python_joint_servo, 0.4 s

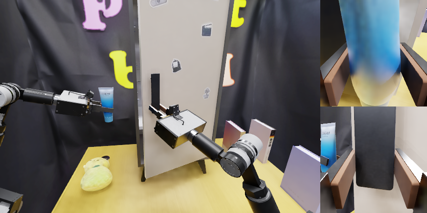R joints 152 -95 -118 -100 21 49 15, 631 14 471, 72 65 26, 67 -74 0, 30. L joints -149 -80 111 -107 -67 81 5, 678 198 452, 37 -87 -31, -92 -40 0, 36. Torso joints 498. Base. Camera 118 1 655, 94 0 -33, 0 -100 0
right.servo_j([2.661, -1.664, -2.058, -1.751, 0.362, 0.850, 0.255])
right.gripper.move(0.030)
left.servo_j([-2.603, -1.388, 1.931, -1.867, -1.177, 1.412, 0.092])
left.gripper.move(0.036)
torso.move(0.498)
base.move(0.000, 0.000, 0.000)

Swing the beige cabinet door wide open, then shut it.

right.servo_j([2.636, -1.620, -2.020, -1.797, 0.519, 0.854, 0.173])
right.gripper.move(0.019)
left.servo_j([-2.601, -1.402, 1.918, -1.868, -1.169, 1.428, 0.096])
left.gripper.move(0.026)
